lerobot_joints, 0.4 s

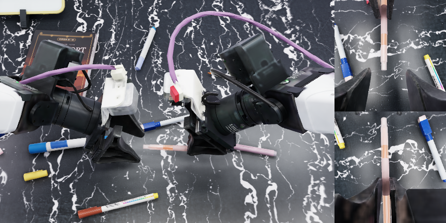R joints 34 85 44 -15 -37 -38, 224 -54 59, 4 74 -67, 100 -9 -4, 8. L joints -28 92 42 -4 58 45, 226 40 65, -10 -90 -42, -99 10 4, 48. Camera -117 -2 701, 54 -2 -84, -2 -100 1
{"right_j1.pos": 33.6, "right_j2.pos": 85.0, "right_j3.pos": 43.9, "right_j4.pos": -15.2, "right_j5.pos": -37.4, "right_j6.pos": -37.9, "right_grip.pos": 9, "left_j1.pos": -28.2, "left_j2.pos": 91.7, "left_j3.pos": 42.3, "left_j4.pos": -4.3, "left_j5.pos": 58.0, "left_j6.pos": 45.2, "left_grip.pos": 54}

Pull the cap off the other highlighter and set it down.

{"right_j1.pos": 33.4, "right_j2.pos": 84.8, "right_j3.pos": 45.4, "right_j4.pos": -15.1, "right_j5.pos": -37.5, "right_j6.pos": -38.1, "right_grip.pos": 0, "left_j1.pos": -31.4, "left_j2.pos": 94.4, "left_j3.pos": 43.2, "left_j4.pos": 2.7, "left_j5.pos": 53.7, "left_j6.pos": 39.7, "left_grip.pos": 55}
